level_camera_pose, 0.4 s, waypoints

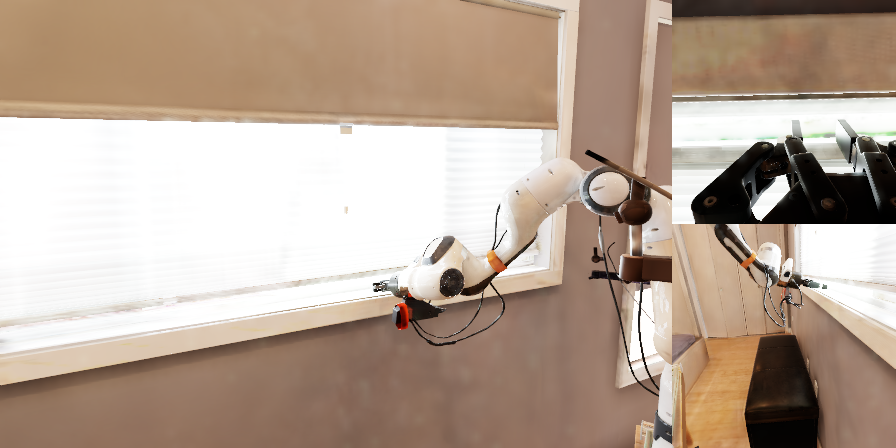R 129 371 1339, -43 26 86, -90 -1 -45, 35. Camera 693, 0 13 99, 100 1 0
R532593585457526586410499455035

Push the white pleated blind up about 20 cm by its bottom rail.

R524594597459528587410501457036
